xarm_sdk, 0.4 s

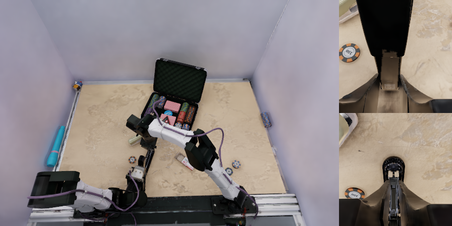R 271 76 48, 21 -7 -98, -28 -96 1, 11. L 150 112 37, 91 -28 -30, -29 -96 0, 24. Camera -147 -5 1000, 55 -2 -83, -3 -100 1
right.set_servo_cartesian([270.9, 75.9, 47.9, 179.5, -12.7, -16.1])
right.set_gripper_position(110)
left.set_servo_cartesian([149.8, 111.9, 37.0, -179.9, -72.5, -16.9])
left.set_gripper_position(230)

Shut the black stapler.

right.set_servo_cartesian([270.2, 74.5, 46.3, 179.0, -13.1, -15.8])
right.set_gripper_position(243)
left.set_servo_cartesian([149.1, 114.7, 33.2, -177.0, -71.5, -19.8])
left.set_gripper_position(0)
